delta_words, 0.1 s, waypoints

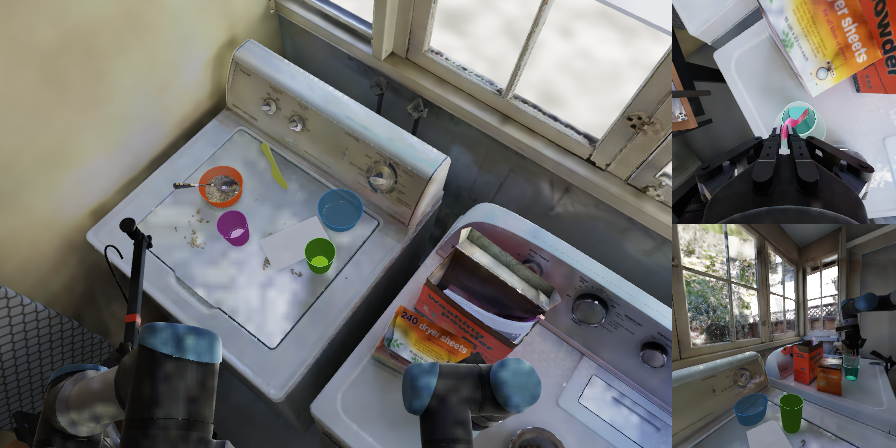R 224 1067 123, -13 99 -7, 88 15 45, 9. Camera 1227, 0 89 46, 100 0 0

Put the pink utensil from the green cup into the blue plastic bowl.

R right 0 tipaway 0 close 9
